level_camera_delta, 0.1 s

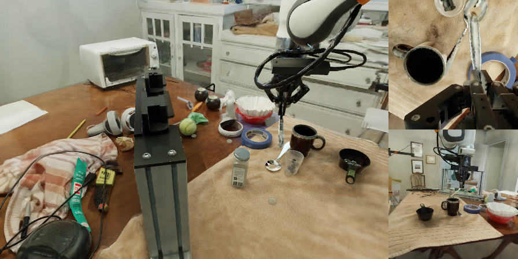R 263 344 675, 2 100 -1, -98 2 18, 8. Camera 499, 0 52 86, 100 1 0

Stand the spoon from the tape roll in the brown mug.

R534452498528501497492
